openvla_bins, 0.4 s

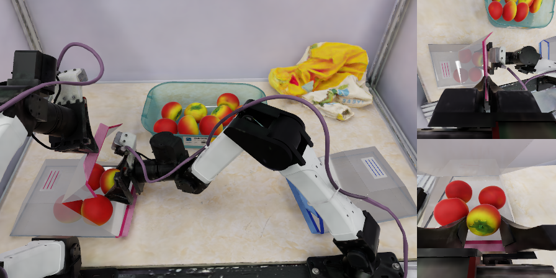R -249 116 901, -98 10 17, 5 -68 73, 70. L -246 16 746, 24 12 96, 97 -12 -23, 4. Camera 750, 0 -72 -69

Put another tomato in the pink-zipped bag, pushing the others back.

128 129 128 127 128 128 89 128 128 128 128 128 128 0
